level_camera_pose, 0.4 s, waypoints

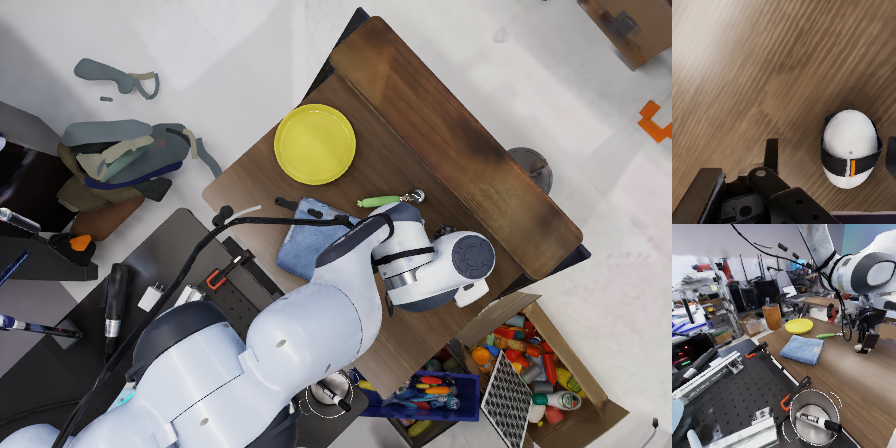R 207 1108 -25, -1 100 -4, 26 4 97, 68. Camera 1145, 0 100 5, 100 0 0
R552777244499600496526504597068

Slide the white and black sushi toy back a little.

R554780245500600500526500597068
